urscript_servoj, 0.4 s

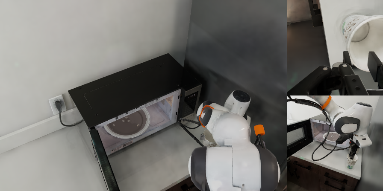R joints 2 20 -36 -118 24 140 39, 529 -329 162, 15 -1 -99, 99 2 15, 28. Camera -77 287 1253, 66 -25 -71, -35 -94 0
servoj([0.0276, 0.3423, -0.6240, -2.0531, 0.4133, 2.4497, 0.6819])
rq_move(173)

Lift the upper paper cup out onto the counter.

servoj([-0.0058, 0.3686, -0.5860, -2.0712, 0.4938, 2.4907, 0.6118])
rq_move(174)
